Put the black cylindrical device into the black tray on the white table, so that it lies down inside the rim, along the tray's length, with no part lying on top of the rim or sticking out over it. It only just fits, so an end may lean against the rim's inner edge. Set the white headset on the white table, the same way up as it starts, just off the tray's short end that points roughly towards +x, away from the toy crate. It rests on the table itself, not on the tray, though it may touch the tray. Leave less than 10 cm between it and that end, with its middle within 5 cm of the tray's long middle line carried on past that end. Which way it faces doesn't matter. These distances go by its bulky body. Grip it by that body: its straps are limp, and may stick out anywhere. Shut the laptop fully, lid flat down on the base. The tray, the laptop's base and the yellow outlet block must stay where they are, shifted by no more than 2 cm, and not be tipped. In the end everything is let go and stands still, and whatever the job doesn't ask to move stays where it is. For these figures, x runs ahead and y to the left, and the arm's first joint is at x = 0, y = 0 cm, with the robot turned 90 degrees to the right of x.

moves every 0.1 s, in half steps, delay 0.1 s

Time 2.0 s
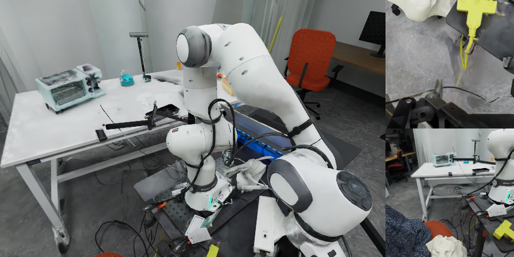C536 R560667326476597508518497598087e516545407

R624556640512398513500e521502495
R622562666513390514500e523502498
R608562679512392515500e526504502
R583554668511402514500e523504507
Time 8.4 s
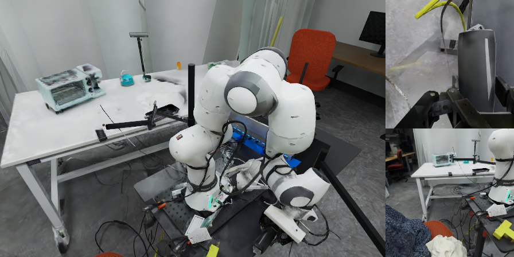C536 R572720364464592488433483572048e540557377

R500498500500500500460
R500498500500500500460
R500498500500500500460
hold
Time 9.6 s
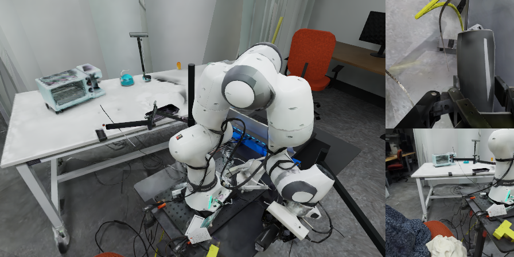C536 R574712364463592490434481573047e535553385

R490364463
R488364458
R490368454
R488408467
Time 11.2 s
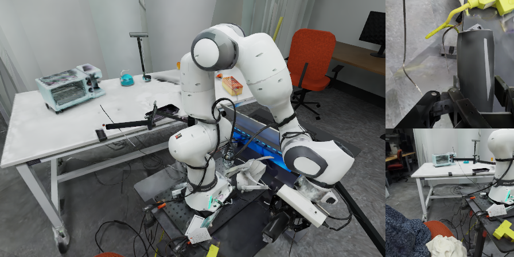C536 R573685357463592488433482572047e520545408

hold
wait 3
R497500496e501500498
R492498485500506500490e500500496
R482492466500512500490e498500495
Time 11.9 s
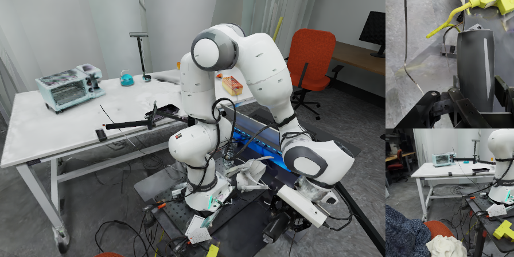C536 R574686356464592488433483572047e520545408

R467486445500520500490e497500492
R454478423498528499490e496500491
R437470403497536501490e494500490
R418460388496544500490e493500492
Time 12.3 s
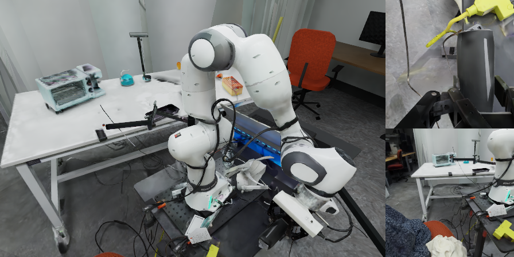C536 R568685347464593494443484581047e519545406

R394452378495550502490e489498495
R366444375495556504490e488498496
R340438378495562506490e487498498
R312432384495566506490e487498500
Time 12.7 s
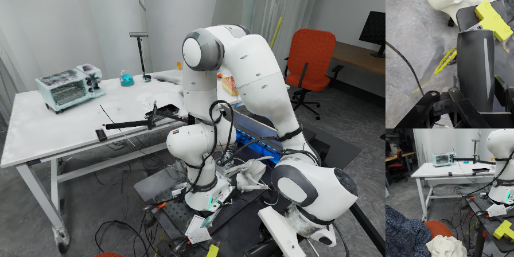C536 R550679328465593503469486594047e518545404

R288428396495570506490e486498502
R261424414495574509490e486498502
R238420440495578509490e487498504
R223418471497582510490e487498504
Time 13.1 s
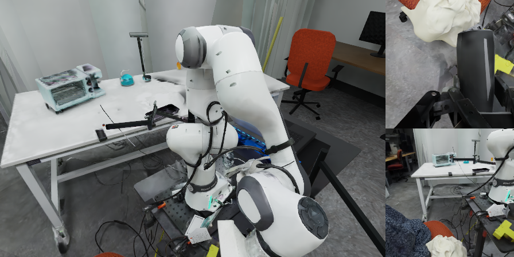C536 R515671313468594514508488599047e515545403

R304436492498556508490e492500507
R298434518500558509490e494500508
R280428547499566511490e497500510
R239416584499580511490e498500513
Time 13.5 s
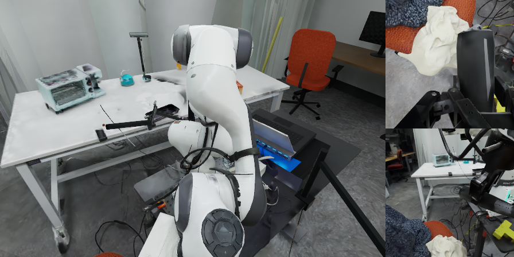C536 R480663313474594523542489590047e513545403

R301432573499562511490e499500511
R299430604502564510490e499500511
R304426638503570511490e502500510
R285414687503582511490e503500511
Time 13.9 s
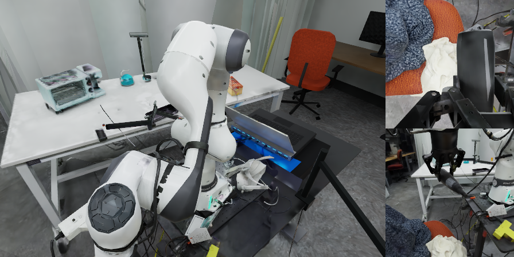C536 R446654328482594529571492569047e512544405

R341430648503562508490e504500509
R355428673503566508490e507500508
R372426702505570507490e508500506
R375418748505580507490e511500505
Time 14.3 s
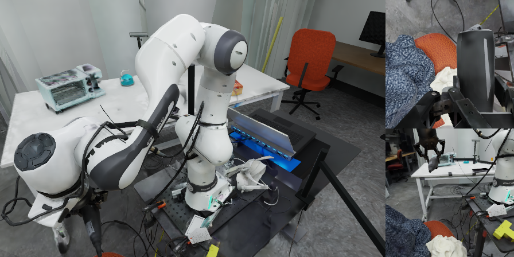C536 R420645355492594533592494539047e512544406

R413434692505560507490e509500505
R434432704506562505490e510500503
R459430717507564504490e512500499
R474424752509572505490e514500498
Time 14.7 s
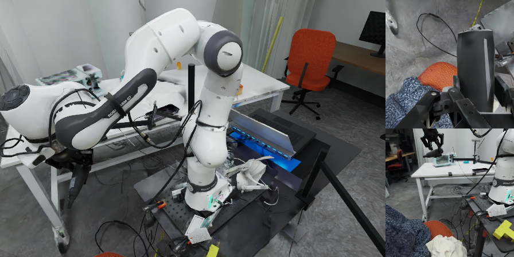C536 R407638385501594533599495509047e513545407

R487438691507554504490e512500499
R507440692507554504490e513500497
R526438691508556502490e513500496
R545434710508560502490e514502494
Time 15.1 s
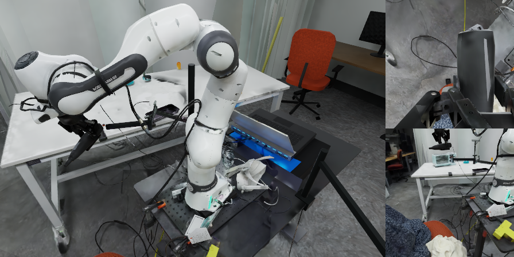C536 R405630421511595531597497475047e515545407

R562434713508562502490e514502494
R572436697506558501490e513502493
R577442665506552501490e511502492
R575448635507544499490e509500491
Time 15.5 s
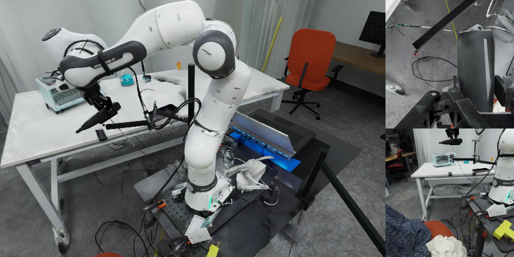C536 R414623453518595526584499446047e517545406

R567456606507536499490e506500492
R555462577506526496490e504500493
R538470549506518496490e502500496
R523474525507510495490e499500497
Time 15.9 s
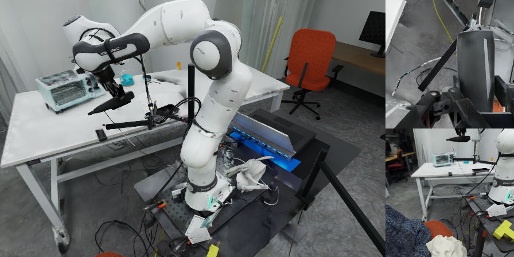C536 R422620467521595523575500434047e518545406

R514478512507506495490
R510480507507504495490
R508480506507504495490
R508480506506504496490
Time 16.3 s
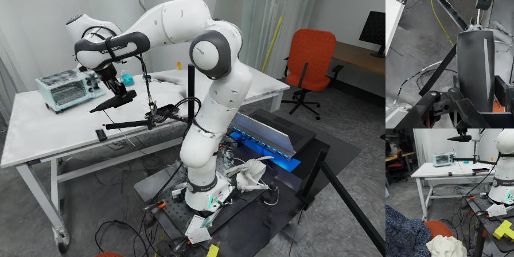C536 R423619468521595523575499433047e518545405

R508480506506504496490
R504484505506504496490
R504490502505502498490
R501496498
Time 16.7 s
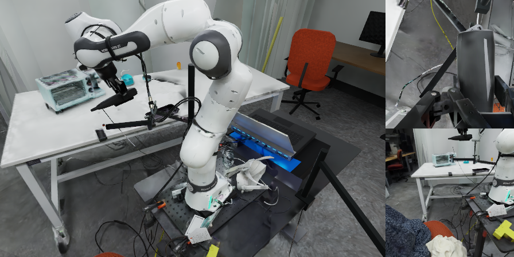C536 R424617469523594524574500433047e518545405

hold
hold
hold
hold
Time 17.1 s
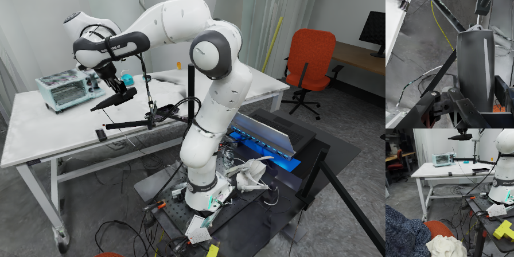C536 R424617469523594525574500432047e518545405

hold
R504502522500502500490
R509504545
R513506572498504499490
R510508590497504501490
R504510601497502501490
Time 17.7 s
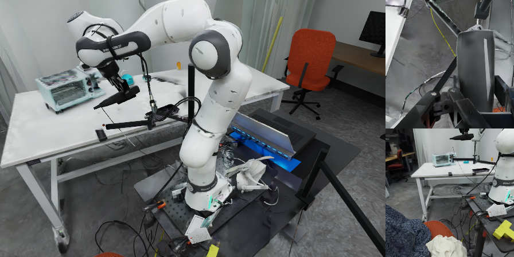C536 R427617474524594525571500430047e518545406

R499512607497502501490
R496512608
R496510608497500501490
R495510610
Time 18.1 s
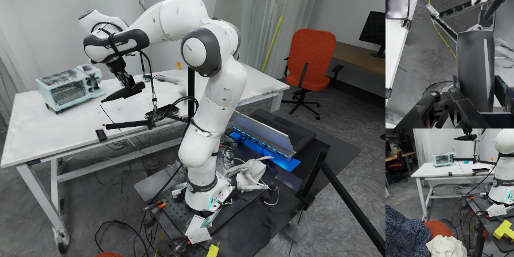C536 R430618488525594524568500427047e514545408

R495510610500500500490
R495510610500500500490
R495510610
R497512611498500499490
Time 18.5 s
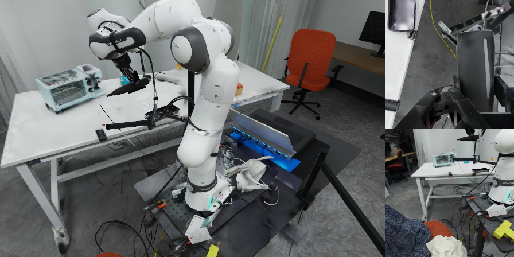C536 R432619504526594523566500425047e507545413

R499512612
R499516612497500501490
R497520611499500502490
R495524607498502504490
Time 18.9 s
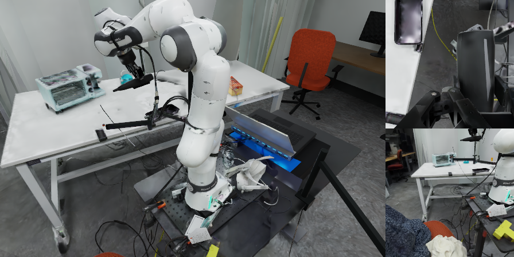C536 R436620519528593523564500423047e500546418

R495532606
R496536604496502503490
R496540604
R497546602496502503490
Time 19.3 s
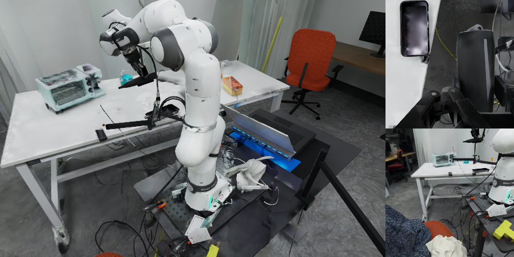C536 R438623530529593522561500421047e494548423

R498550600498502504490
R501554599498502504490
R501560595
R503564591498502504490
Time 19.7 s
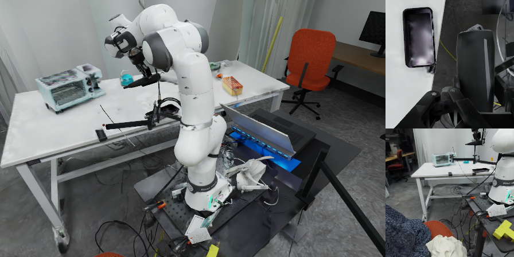C536 R441630543529593521558499419047e487551430

R504568589
R505572583498502504490
R506576580
R506578575500502504490
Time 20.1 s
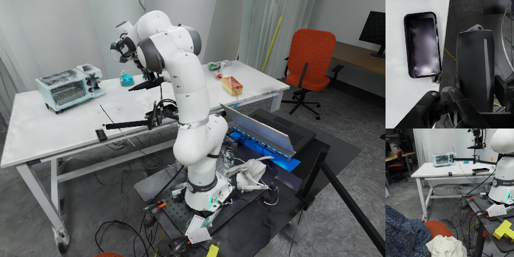C536 R444640553530593519556499417047e481556438

R506582573
R507584569501502503490
R507584566
R509586565501500503490
